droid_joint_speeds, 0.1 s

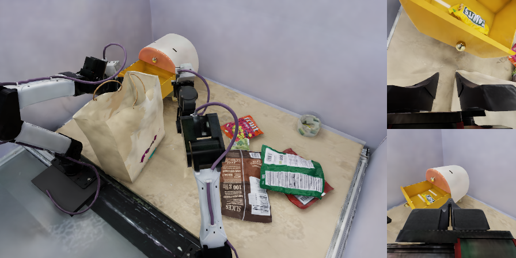R joints 45 131 85 60 0 0, 465 158 218, 69 69 24, 71 -71 -1, 0. L joints 8 60 38 -19 0 -18, 298 336 129, 73 10 -68, 34 -91 23, 44. Camera -184 -364 819, 56 39 -73, 58 -82 0

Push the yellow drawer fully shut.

[0.00, 0.00, 0.00, 0.00, 0.00, 0.00, 1.00, 0.00, 0.10, -0.33, 0.64, 0.15, 0.48, 0.50]
